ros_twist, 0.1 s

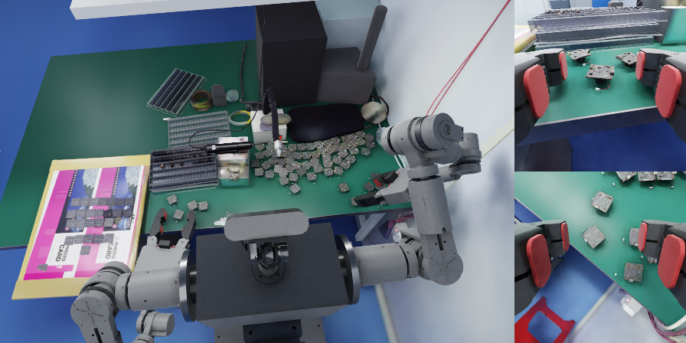R 368 -462 110, 33 27 -90, 63 -78 -1, 106. L 388 345 31, 95 -17 -25, -19 -98 -7, 106. Camera -160 24 1284, 50 -3 -87, -10 -99 -2

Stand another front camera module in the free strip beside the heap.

right_twist: {linear: {x: 0.000, y: 0.000, z: 0.000}, angular: {x: 0.00, y: 0.00, z: 0.00}}
right_gripper: {position: 0.106}
left_twist: {linear: {x: 0.000, y: 0.001, z: -0.005}, angular: {x: 0.00, y: 0.00, z: 0.00}}
left_gripper: {position: 0.106}
